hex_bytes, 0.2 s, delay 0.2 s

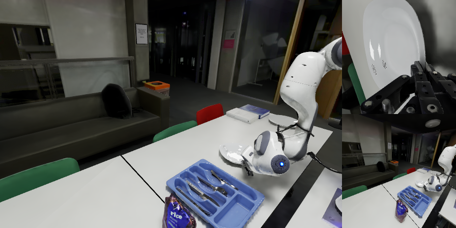R 420 618 797, 1 60 80, 0 80 -60, 5. Camera 654, 1 38 92, 100 -3 0

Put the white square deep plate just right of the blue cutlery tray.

8047FB803800800800FF0
